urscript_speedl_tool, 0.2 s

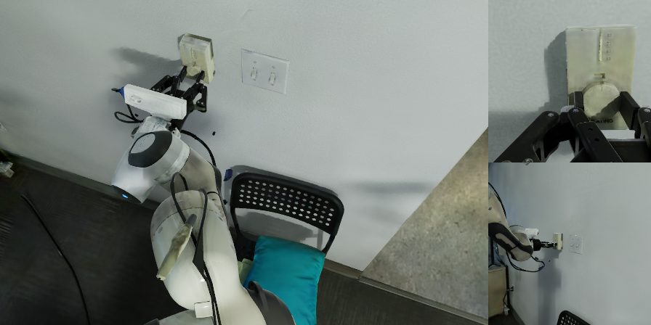R -122 770 698, 34 0 94, 94 2 -34, 42. Camera 1243, 0 86 51, 100 0 0

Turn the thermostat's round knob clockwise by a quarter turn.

speedl(in_tool([0.000, 0.000, 0.000, 0.01, 0.00, 1.04]), a=5)
rq_move(253)
